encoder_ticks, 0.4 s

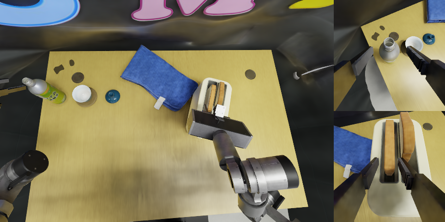R joints 128 -117 -116 -96 -36 110 31, 433 -123 201, 62 -18 -76, -30 -96 -1, 31. L joints -134 -81 59 -96 -16 116 47, 533 541 227, 53 -25 -81, -43 -90 -1, 56. Camera 303 73 731, 23 -7 -97, -5 -100 6
3506,715,730,950,1639,3295,2398,31,520,1123,2723,960,1868,3372,2583,56

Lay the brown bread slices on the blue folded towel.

3503,728,726,958,1653,3284,2410,25,520,1123,2723,960,1868,3372,2583,56
